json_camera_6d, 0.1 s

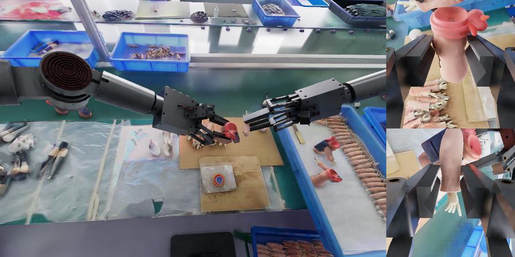R 157 -15 430, -90 30 31, -43 -67 -60, 20. L 86 5 432, 78 25 57, -5 94 -34, 31. Camera 563, 4 -53 -85
{"right": {"position": [0.157, -0.015, 0.430], "rotation": [-0.028, 0.680, -0.733, -0.435, -0.669, -0.603], "gripper": 0.020}, "left": {"position": [0.086, 0.005, 0.432], "rotation": [0.618, -0.242, -0.748, -0.049, 0.937, -0.344], "gripper": 0.031}}

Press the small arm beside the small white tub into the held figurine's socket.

{"right": {"position": [0.157, -0.015, 0.430], "rotation": [-0.029, 0.680, -0.733, -0.435, -0.669, -0.603], "gripper": 0.000}, "left": {"position": [0.087, 0.005, 0.432], "rotation": [0.618, -0.241, -0.749, -0.051, 0.938, -0.344], "gripper": 0.000}}
